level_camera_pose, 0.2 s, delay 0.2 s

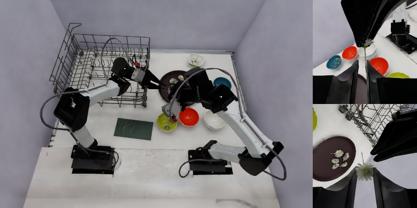R 87 662 409, -63 70 34, -55 -71 44, 29. L 46 670 443, 90 -7 -43, -37 37 -85, 13. Camera 976, 2 88 47, 100 -2 0
R522665352437570534445429544029 L512668361590493457463537415013

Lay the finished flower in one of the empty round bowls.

R525662350433564538454424546023 L511669359594493466468522408013
